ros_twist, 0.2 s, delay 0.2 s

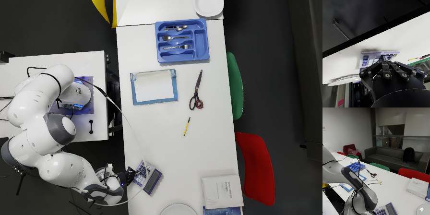R 349 -521 33, 66 3 -75, 24 94 25, 0. Camera 511 -181 1136, 1 6 -100, 100 -5 1

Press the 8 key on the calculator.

twist: {linear: {x: 0.100, y: -0.023, z: 0.009}, angular: {x: 0.00, y: 0.00, z: 0.00}}
gripper: {position: 0.000}
